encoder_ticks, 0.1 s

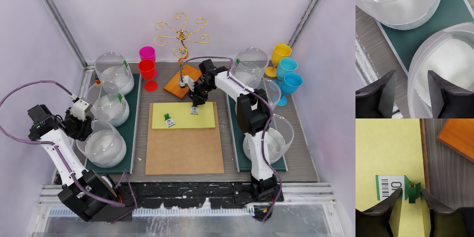R joints 22 131 109 -50 -31 -57, 439 -58 49, 5 59 -81, 99 -10 -1, 27. L joints 41 63 59 -61 39 64, 230 395 187, 66 -25 -71, -48 -87 -13, 41. Camera -169 8 955, 49 2 -87, -1 -100 -2
2298,3544,3284,1485,1690,1398,27,2512,2762,2721,1356,2486,2772,41

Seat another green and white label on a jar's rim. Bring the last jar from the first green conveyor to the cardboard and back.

2298,3544,3284,1485,1690,1398,26,2515,2758,2711,1362,2494,2783,40
